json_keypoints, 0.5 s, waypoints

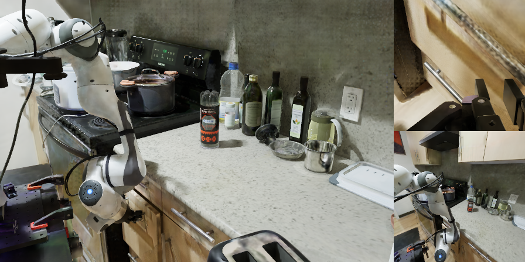R 424 105 239, 44 53 -73, 83 -54 11, 20. Camera 162 -957 996, 42 83 -36, 89 -45 -1
{"arm": {"points": [371.6, 41.5, 326.1, 407.5, 115.3, 236.4, 440.7, 93.9, 240.8]}}

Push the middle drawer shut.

{"arm": {"points": [405.3, 37.9, 315.8, 452.0, 120.1, 239.2, 484.5, 97.2, 245.0]}}
